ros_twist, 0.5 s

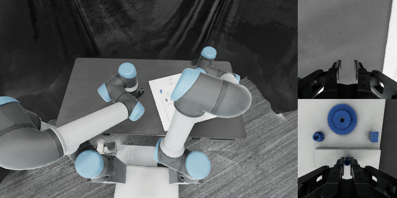R 542 -343 51, -3 0 -100, 27 -96 -1, 11. L 372 71 138, 0 0 -100, 28 -96 0, 27. Camera -92 -42 1046, 46 2 -89, 1 -100 -2

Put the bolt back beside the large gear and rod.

right_twist: {linear: {x: -0.002, y: -0.001, z: -0.008}, angular: {x: 0.00, y: -0.01, z: 0.00}}
right_gripper: {position: 0.000}
left_twist: {linear: {x: 0.000, y: 0.000, z: 0.000}, angular: {x: 0.00, y: 0.00, z: 0.00}}
left_gripper: {position: 0.027}
